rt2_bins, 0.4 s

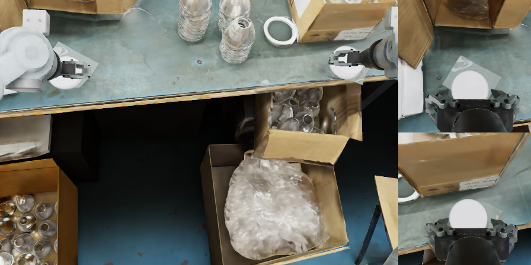R 679 -516 11, 41 -4 -91, -9 -100 1, 101. L 638 213 10, 39 -1 -92, -1 -100 1, 101. Camera 158 -8 866, 35 -11 -93, -4 -99 10

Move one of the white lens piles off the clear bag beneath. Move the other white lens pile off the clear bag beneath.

0 128 128 127 128 128 127 80 128 128 127 129 129 129 80
